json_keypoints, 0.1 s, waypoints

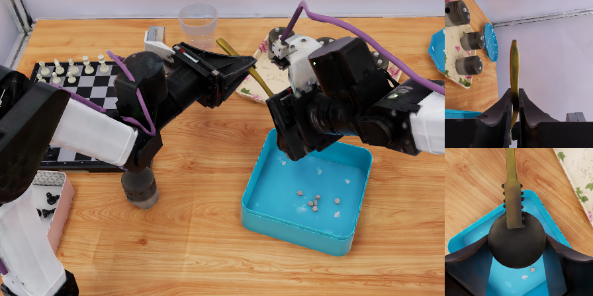R 290 -44 135, 59 48 -64, 64 -77 1, 56. L 384 39 195, 79 -62 0, -9 -11 99, 7. Camera -245 9 765, 62 8 -78, 6 -100 -5
{"right": {"points": [218.2, -101.7, 211.5, 265.4, -14.3, 134.2, 313.6, -72.8, 134.8]}, "left": {"points": [290.0, 113.1, 194.0, 383.0, 37.3, 207.8, 385.6, 40.3, 181.3]}}

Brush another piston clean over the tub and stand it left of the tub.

{"right": {"points": [218.0, -102.3, 210.8, 270.3, -20.3, 134.4, 308.8, -66.8, 134.7]}, "left": {"points": [271.7, 87.3, 194.9, 358.2, 4.1, 204.9, 360.3, 6.4, 185.2]}}
